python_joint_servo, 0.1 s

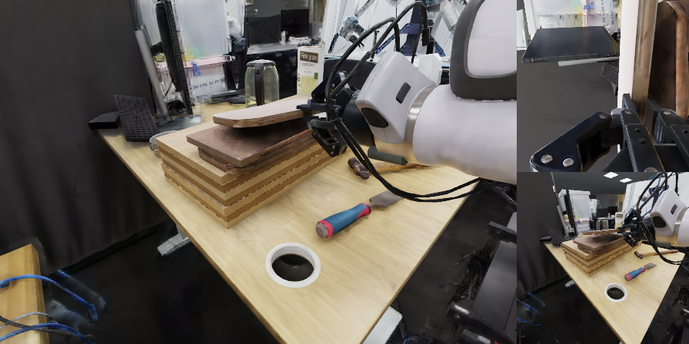R joints 15 -7 25 -162 -129 118 74, 468 181 220, 98 -10 -16, -15 5 -99, 15. Camera 164 513 357, 70 -51 -50, -61 -79 -4
arm.servo_j([0.264, -0.119, 0.430, -2.828, -2.247, 2.061, 1.290])
arm.gripper.move(0.015)

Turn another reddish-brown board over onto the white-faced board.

arm.servo_j([0.265, -0.283, 0.409, -2.716, -1.915, 2.289, 1.026])
arm.gripper.move(0.000)
